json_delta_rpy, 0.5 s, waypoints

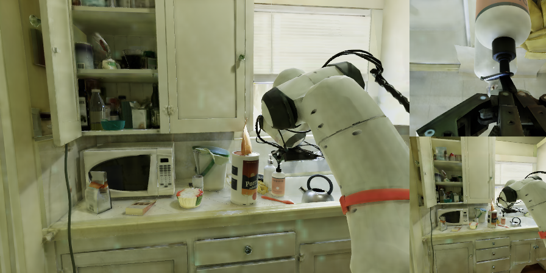R 646 -481 183, 63 -30 -71, 42 91 -1, 1. Camera -81 411 431, 85 -52 -10, -52 -85 -1

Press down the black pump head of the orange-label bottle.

{"arm": {"position": {"x": -5.0, "y": 1.6, "z": 35.1}, "rotation": {"roll": 1.7, "pitch": 2.0, "yaw": 0.4}, "grip": 0.46}}
